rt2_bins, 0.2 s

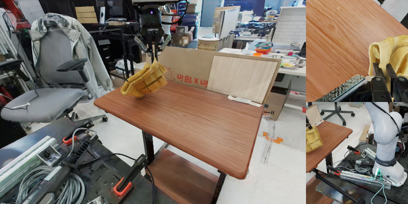R 591 32 171, -36 -34 -87, -73 68 4, 9. Camera 196 -318 332, 61 58 -54, 65 -75 -7

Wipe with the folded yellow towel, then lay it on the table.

0 132 114 112 137 116 128 255
